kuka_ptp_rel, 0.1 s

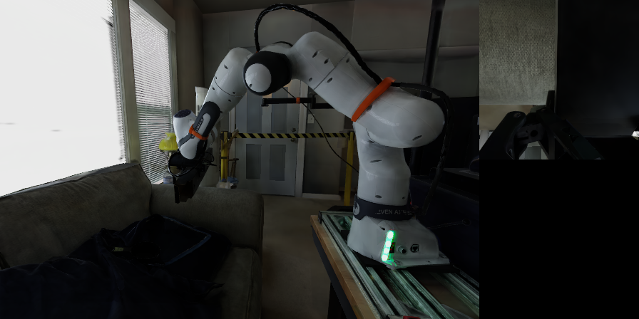R joints -1 50 -34 -91 -5 153 72, 649 -437 280, 8 -54 -84, 100 5 7, 68. Camera 308 581 526, 11 -98 -16, -99 -11 0

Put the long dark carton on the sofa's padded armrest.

PTP_REL {A1 -0.56, A2 1.26, A3 0.38, A4 0.73, A5 0.16, A6 0.39, A7 0.23}
GRIP(28.3)
